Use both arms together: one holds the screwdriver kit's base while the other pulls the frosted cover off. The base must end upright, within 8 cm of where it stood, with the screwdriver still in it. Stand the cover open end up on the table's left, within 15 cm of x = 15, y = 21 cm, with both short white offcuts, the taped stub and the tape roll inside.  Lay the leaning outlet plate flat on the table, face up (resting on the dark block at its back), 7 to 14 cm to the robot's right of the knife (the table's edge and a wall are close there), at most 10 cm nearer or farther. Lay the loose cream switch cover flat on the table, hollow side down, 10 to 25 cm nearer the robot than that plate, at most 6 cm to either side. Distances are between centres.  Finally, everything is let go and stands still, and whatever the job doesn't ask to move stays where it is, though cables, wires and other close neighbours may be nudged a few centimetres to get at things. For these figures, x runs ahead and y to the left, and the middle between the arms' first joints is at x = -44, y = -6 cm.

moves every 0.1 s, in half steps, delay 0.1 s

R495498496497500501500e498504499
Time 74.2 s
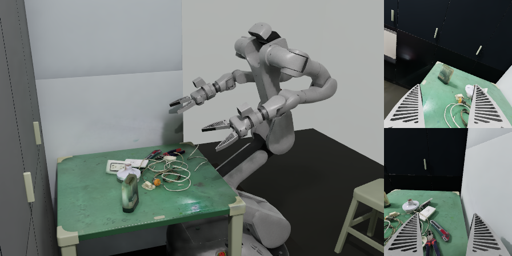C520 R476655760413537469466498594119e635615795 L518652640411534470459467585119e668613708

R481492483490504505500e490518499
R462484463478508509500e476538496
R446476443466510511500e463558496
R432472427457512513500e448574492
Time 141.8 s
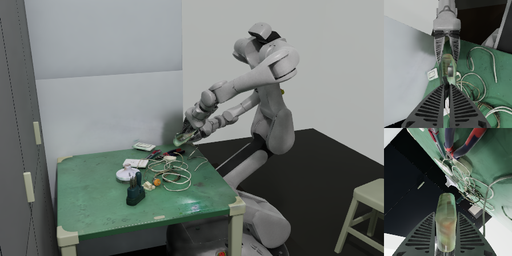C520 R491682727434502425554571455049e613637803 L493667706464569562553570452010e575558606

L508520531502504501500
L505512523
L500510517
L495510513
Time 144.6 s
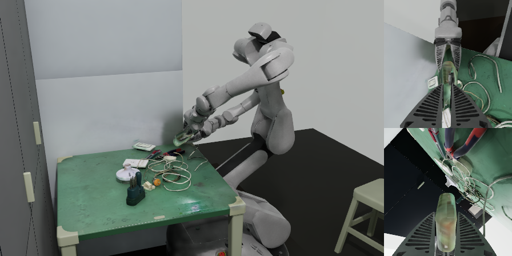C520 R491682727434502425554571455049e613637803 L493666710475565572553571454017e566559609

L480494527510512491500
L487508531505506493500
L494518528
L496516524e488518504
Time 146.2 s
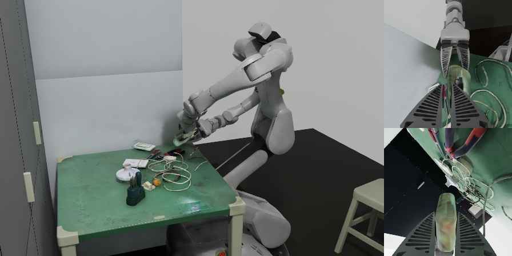C520 R491682727434502425554571455049e613637803 L489670719481563576554571454014e554563614

L497498501500500500492
L500498500500500500494
L497498501500500500495
L497496501
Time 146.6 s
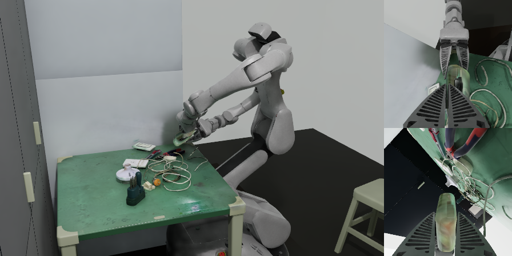C520 R491682727434502425554571455049e613637803 L489671719482563575554571454002e554563615

L497496501
L497496501
L497498501500500500504
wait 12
R501504498501498498527
R501504498501498498527
R500500500500500500518
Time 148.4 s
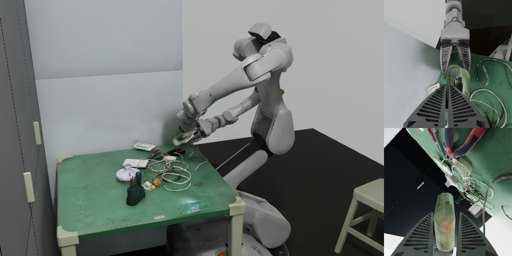C520 R491683727435502424555571456072e613637803 L489670720481563576554571454002e554563615

R497498503 L505504498
L505504498
L504504499
L504504499
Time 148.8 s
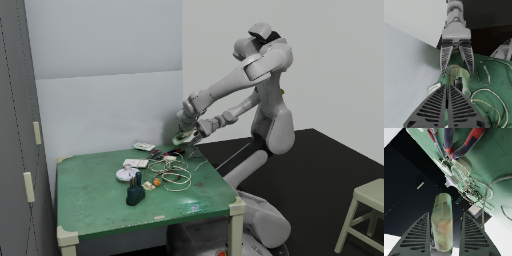C520 R491683727435502424555571455074e613637803 L489670720481563575554571454002e555562614

L504484465
L501462432
L487462404492500499500
L482474394484500498500
R497500501509500503500 L477496386473500497500e519476494
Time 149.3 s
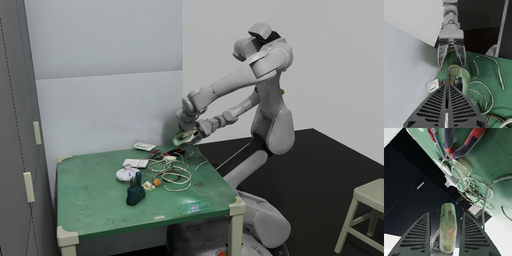C520 R491683727435502424554571455074e613637803 L489665703484568572555567449002e559558612

R495500502517498506500 L473512384466502494500e504480501
R487506512536498513500 L473522384462502493500
R483508517551498518500 L474524387462502493500
R479504522558498521496 L474522387462502493500
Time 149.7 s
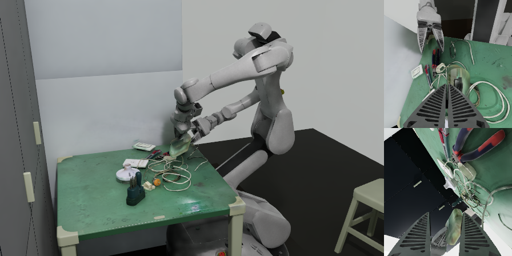C520 R488683728436514424548584474074e615635804 L484670679488585552557549434002e558554614

R479504522560498521500 L474522387462504493500
R477502524560498521495 L473522389462504493500
R477502524560498521500 L474524387460504492500e464502525
R477500524560498521500 L475526385460504492500e464510525
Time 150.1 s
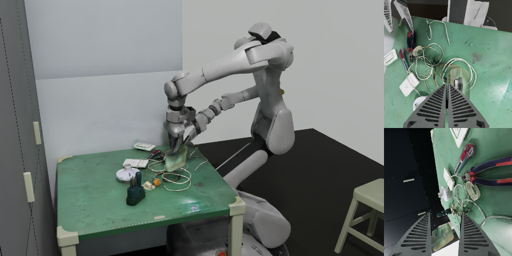C520 R484684732434536434534593516069e619632804 L479674656494596527557525422002e552551619

R479498518558496523500 L480532387463504491500
R477496517560496523495 L483536398467504492500
R477498517560496523495 L485540410470502494500
R476494513558496523500 L499550438482502496500
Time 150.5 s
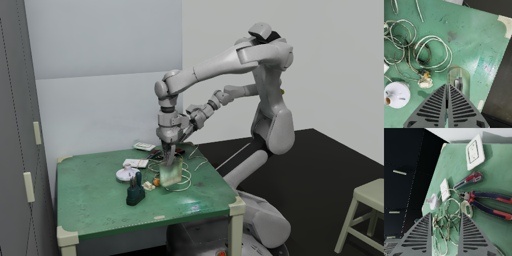C520 R480686735429551451519580556064e621631803 L475681634499600503557503418002e545554624

R477498511558496523500 L505556462492502497500
R480504502559496525500 L510554478
R483512494559496525500 L507548486
R491528482558494523500e469528498 L505536493
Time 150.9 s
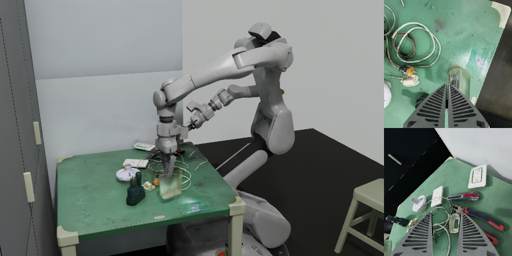C520 R477688736422556472505550586064e618634801 L476691628500600500556500417002e542559626

R495540471560494523500e465534485 L503526497e499522496
R501550460558496523500 L502514501e502516494
R507554451553496523500 L507510498
R503540461538496518500 L503504497
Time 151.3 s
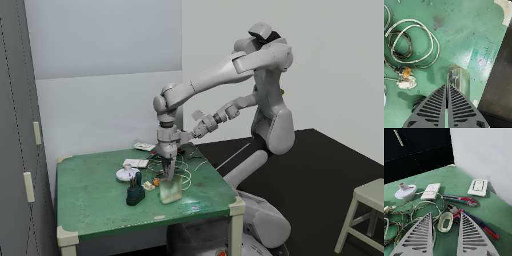C520 R479699729414551492497510599064e613639797 L476694628500600500556500417002e541562626

R497516480514498507500e496508465 Le500500500
R496500494e498502487 Le500500500
R504512495508502503500
R505510493509500503500
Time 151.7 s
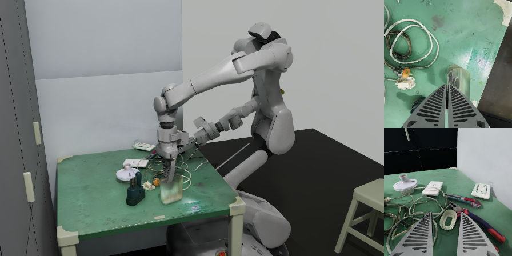C520 R479702727412548496496501600064e611641793 L476694628500600500556500417002e542562626

R498500493
R499496497
hold
hold
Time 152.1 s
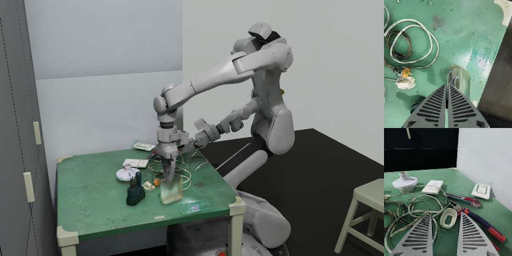C520 R479703726412547496496499600064e610642792 L476694628500600500556500417002e542562626

R501498498500500500495 L500500500500500500514
R501498498500500500495 L500500500500500500513
R501498498500500500495 L500500500500500500509
hold
hold
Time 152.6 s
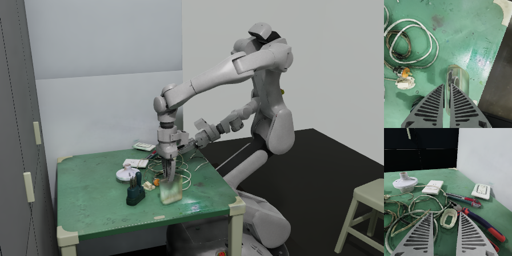C520 R479702726412547496496499600057e610642792 L476694628500600500556500417013e542562626

hold
hold
hold
R493520502 L500470500
R487540502 L500440500
